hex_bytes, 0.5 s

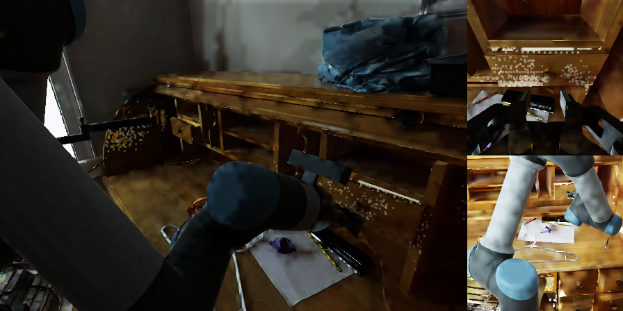R 188 298 390, 68 52 52, 61 0 -79, 44. Camera 504, -2 39 92, 100 6 0

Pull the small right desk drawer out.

8A381B95A8148307EF811
